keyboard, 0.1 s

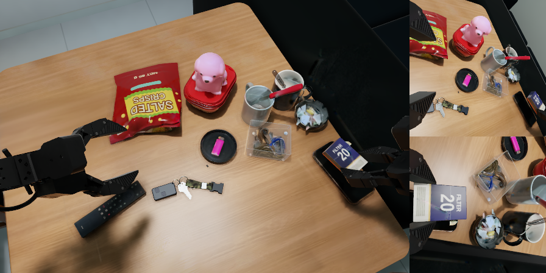R 349 677 250, -32 85 41, 77 -2 64, 57. L -148 547 228, 52 69 50, 27 42 -87, 78. Camera 777, 0 90 43, 100 0 0

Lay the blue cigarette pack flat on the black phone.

R> d3 f4 s2 x14
